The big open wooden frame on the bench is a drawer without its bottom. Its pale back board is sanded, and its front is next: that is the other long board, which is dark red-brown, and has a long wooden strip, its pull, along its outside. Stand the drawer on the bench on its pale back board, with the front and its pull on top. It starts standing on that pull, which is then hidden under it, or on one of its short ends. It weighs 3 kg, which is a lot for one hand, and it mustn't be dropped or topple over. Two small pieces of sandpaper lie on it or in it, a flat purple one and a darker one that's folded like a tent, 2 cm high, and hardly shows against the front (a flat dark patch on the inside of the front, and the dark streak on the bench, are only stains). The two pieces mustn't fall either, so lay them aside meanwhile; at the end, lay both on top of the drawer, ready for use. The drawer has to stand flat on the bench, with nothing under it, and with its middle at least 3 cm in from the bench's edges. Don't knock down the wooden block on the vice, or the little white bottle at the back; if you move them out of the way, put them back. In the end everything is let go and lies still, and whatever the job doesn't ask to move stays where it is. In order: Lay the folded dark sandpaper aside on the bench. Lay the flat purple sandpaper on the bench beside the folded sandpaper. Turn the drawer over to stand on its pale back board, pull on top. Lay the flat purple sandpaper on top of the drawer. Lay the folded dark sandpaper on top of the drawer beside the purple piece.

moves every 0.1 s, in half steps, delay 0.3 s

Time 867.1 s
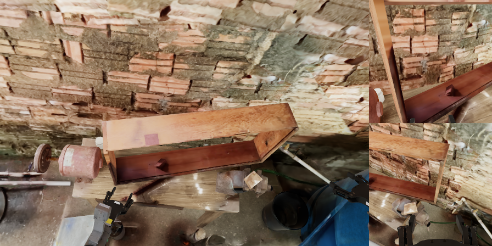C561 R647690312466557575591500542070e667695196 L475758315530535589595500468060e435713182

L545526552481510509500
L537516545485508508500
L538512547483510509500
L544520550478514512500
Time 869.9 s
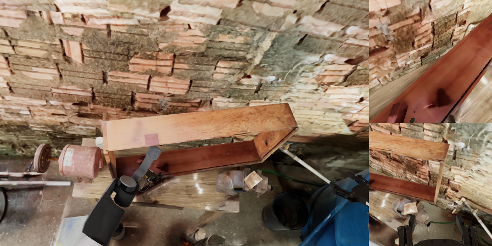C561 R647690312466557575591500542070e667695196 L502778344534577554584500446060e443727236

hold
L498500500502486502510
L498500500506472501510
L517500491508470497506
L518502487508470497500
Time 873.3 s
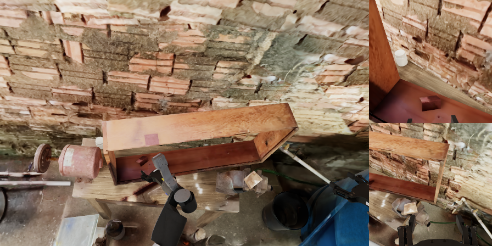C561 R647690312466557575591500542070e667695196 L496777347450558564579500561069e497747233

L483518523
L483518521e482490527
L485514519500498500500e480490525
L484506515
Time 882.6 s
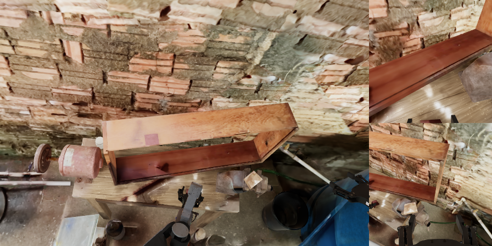C561 R647690312466557575591500542070e667695196 L543783325528561574594498466069e466746222

L447404521493508493500
L447406523494508499500
L449402526496508503500
L456400529498504511500e467456576
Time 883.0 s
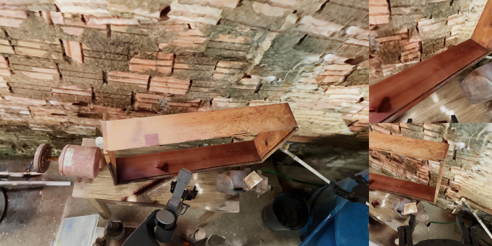C561 R647690312466557575591500542070e667695196 L532764327537566565591490459069e459742226

L460398531499502518500e441420600
L465406532505502530500
L469414535508500535500
L486426527507498533500e482408590
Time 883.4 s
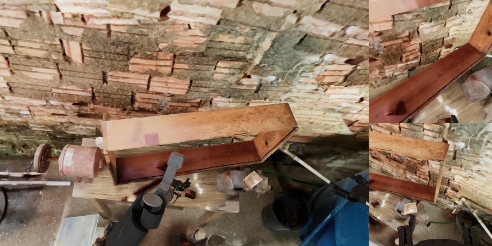C561 R647690312466557575591500542070e667695196 L525748330537571560589491456069e455736236

L486430527510494535500
L477418520513490528500
L459402521520484523500
L454396513522480509500
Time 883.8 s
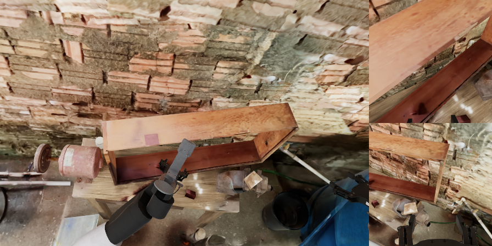C561 R647690312466557575591500542070e667695196 L521733334520576562589512456069e448717254

L454400503522478499500e465378483
L455414495520478489500e465418469
L458424490520480485500
L462434488517480481500
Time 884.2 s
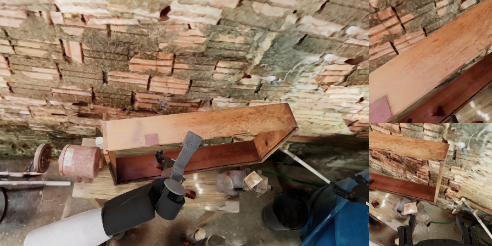C561 R647690312466557575591500542070e667695196 L514716337505571571592524470069e439686261

L464436488517480479500
L462436490517480479500
L462440490517480479500
L473466498512486488500
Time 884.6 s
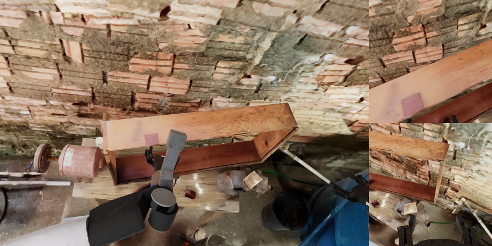C561 R647690312466557575591500542070e667695196 L506701335501560580598515487069e433676255

L486490504507492495500
L491502506503492495500e499480496
L491504507503492495500e499476496
L491498507504494497500
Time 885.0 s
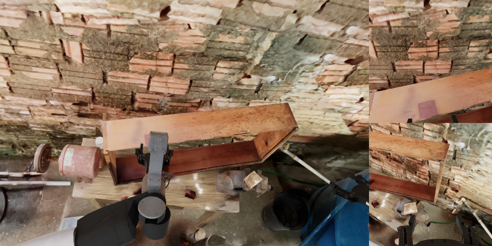C561 R647690312466557575591500542070e667695196 L500691334498552586600503500069e429672249

L493498507504494497500
L495498505
hold
hold
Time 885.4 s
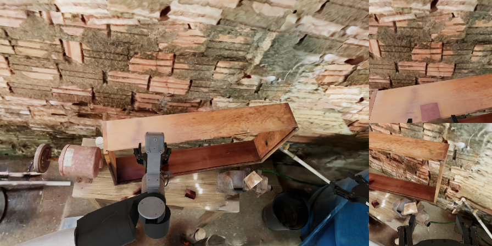C561 R647690312466557575591500542070e667695196 L498691336495549587600500506069e429670248

hold
L499518522498496500500
L498530541498490500500
L500526528498492500500
L501526522
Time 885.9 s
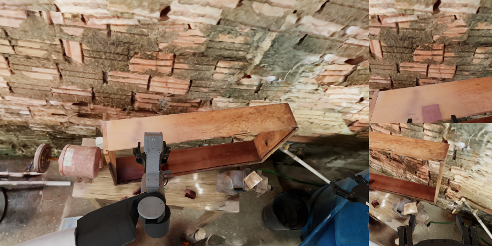C561 R647690312466557575591500542070e667695196 L498692337494549587600500507069e430670249

L500526524500498500500e509486509
L499530520498496500500e510480511
L499516516
L500510512
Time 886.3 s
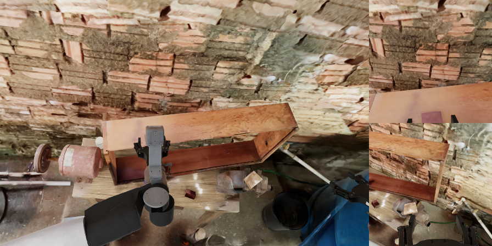C561 R647690312466557575591500542070e667695196 L497697343491549587599500511069e432671253

L500512510
L501514508e505484503
L501514506e507480503
L499506504
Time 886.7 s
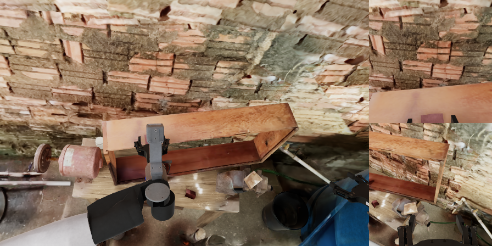C561 R647690312466557575591500542070e667695196 L497700346489549586599500513069e434669255

L501506506
L501508506
L501508504
L500506502e504482501
